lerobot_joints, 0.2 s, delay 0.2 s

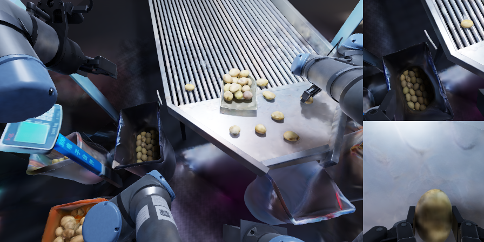R joints -98 -127 -86 -58 90 -47, 657 -481 43, -1 0 -100, 62 -79 -1, 40. L joints -45 -53 -111 -85 70 41, 370 306 418, 46 -2 -89, -1 -100 2, 87. Camera 67 -1 755, 47 14 -87, 16 -98 -7
{"right_j1.pos": -98.2, "right_j2.pos": -126.6, "right_j3.pos": -85.6, "right_j4.pos": -58.3, "right_j5.pos": 90.3, "right_j6.pos": -47.2, "right_grip.pos": 46, "left_j1.pos": -45.0, "left_j2.pos": -53.5, "left_j3.pos": -111.5, "left_j4.pos": -85.4, "left_j5.pos": 70.3, "left_j6.pos": 40.6, "left_grip.pos": 100}

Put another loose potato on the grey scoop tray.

{"right_j1.pos": -98.1, "right_j2.pos": -125.8, "right_j3.pos": -84.8, "right_j4.pos": -59.8, "right_j5.pos": 90.1, "right_j6.pos": -39.8, "right_grip.pos": 0, "left_j1.pos": -45.0, "left_j2.pos": -53.5, "left_j3.pos": -111.5, "left_j4.pos": -85.4, "left_j5.pos": 70.3, "left_j6.pos": 40.6, "left_grip.pos": 100}
